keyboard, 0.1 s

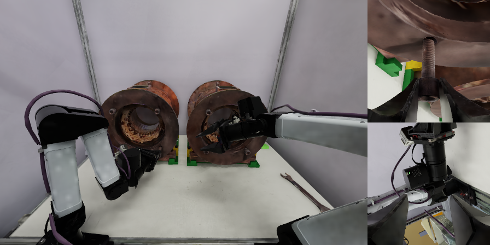R 66 261 471, -78 43 45, 35 90 -25, 45. L -123 389 582, 13 6 99, 33 -94 1, 22. Camera 500, 0 37 93, 100 0 0

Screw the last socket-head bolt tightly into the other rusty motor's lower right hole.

R> x1 L> w1 x22
